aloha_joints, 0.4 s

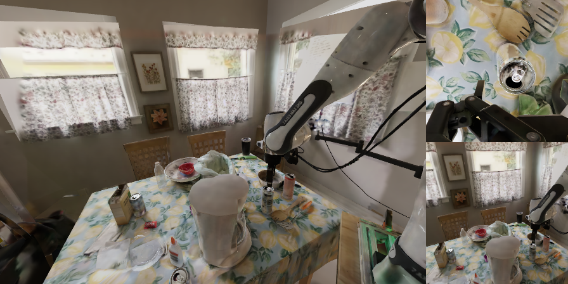R joints 0 4 -18 -147 0 150 -31, 426 -141 201, -1 0 -100, -26 97 0, 88. Camera 226 478 663, 63 -68 -36, -75 -66 -7
[-0.001, 0.069, -0.313, -2.557, 0.002, 2.626, -0.549, 1.00]

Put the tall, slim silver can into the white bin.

[0.000, 0.086, -0.311, -2.538, 0.024, 2.630, -0.574, 1.00]
